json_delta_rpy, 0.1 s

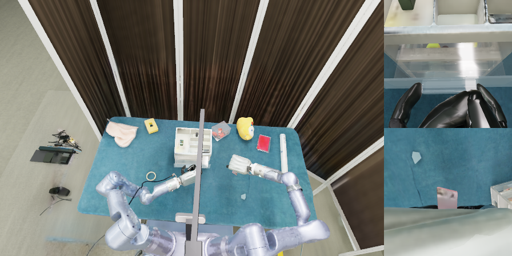R 409 -210 225, 13 -2 -99, 24 97 1, 22, tips -5 98 109, -20 120 135, -23 80 86, -37 79 75, -49 78 59. L 417 29 172, 73 4 -69, 6 -100 0, 67, tips 29 83 124, 44 139 136, 40 80 83, 47 80 63, 64 78 56. Camera -137 0 1352, 57 4 -82, 9 -100 2

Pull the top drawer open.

{"right": {"grip": 0.06}, "left": {"position": {"x": -11.4, "y": -1.0, "z": 0.0}, "grip": 0.57}}
